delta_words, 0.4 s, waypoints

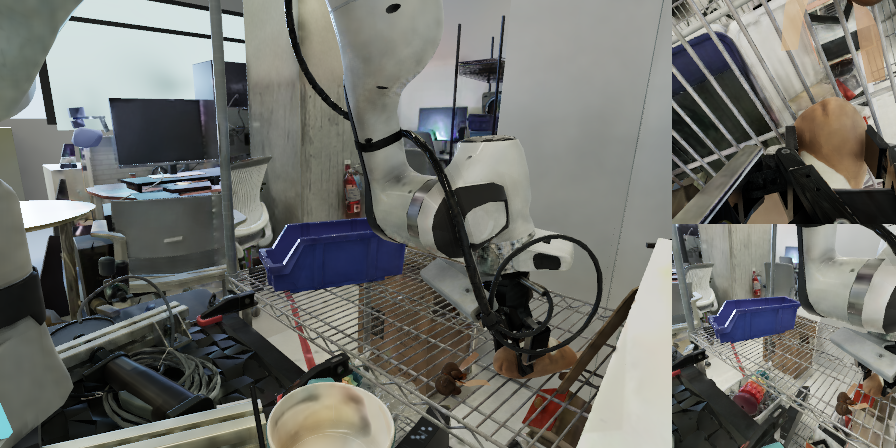R 273 357 553, 24 97 8, -28 -1 96, 49. Camera 352, 0 25 97, 100 0 0

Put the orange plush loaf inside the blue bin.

R left 9 up 30 tipnear 1 close 39
